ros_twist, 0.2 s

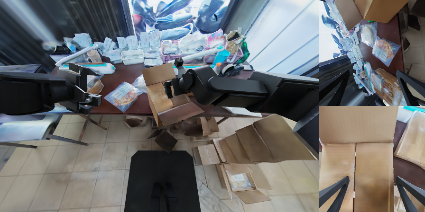R 513 -55 212, 43 24 -87, 37 -93 -7, 99. L 443 258 299, 67 -23 -70, -66 24 -71, 99. Base. Camera 219 23 565, 50 1 -87, 1 -100 0

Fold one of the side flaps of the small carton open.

right_twist: {linear: {x: 0.012, y: -0.003, z: -0.018}, angular: {x: -0.03, y: 0.01, z: 0.01}}
right_gripper: {position: 0.099}
left_twist: {linear: {x: 0.000, y: 0.000, z: 0.000}, angular: {x: 0.00, y: 0.00, z: 0.00}}
left_gripper: {position: 0.099}
cmd_vel: {linear: {x: 0.000, y: 0.000}, angular: {z: 0.00}}
